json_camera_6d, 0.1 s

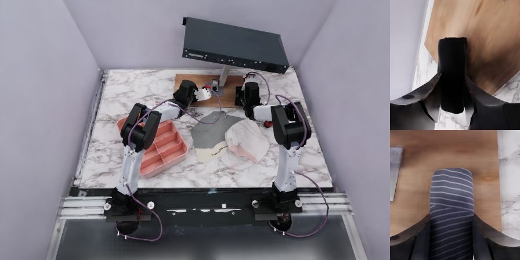R 247 -176 1132, -2 -54 84, 100 -3 1, 47. L -45 -192 1111, 23 -48 85, 35 86 39, 27. Camera 936, 0 -49 -87
{"right": {"position": [0.247, -0.176, 1.132], "rotation": [-0.021, -0.839, -0.544, 1.000, -0.029, 0.007], "gripper": 0.047}, "left": {"position": [-0.045, -0.192, 1.111], "rotation": [0.909, -0.202, -0.365, 0.345, 0.856, 0.385], "gripper": 0.027}}

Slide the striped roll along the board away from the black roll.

{"right": {"position": [0.247, -0.176, 1.132], "rotation": [-0.020, -0.839, -0.544, 1.000, -0.029, 0.007], "gripper": 0.036}, "left": {"position": [-0.044, -0.194, 1.109], "rotation": [0.908, -0.199, -0.370, 0.345, 0.856, 0.386], "gripper": 0.016}}
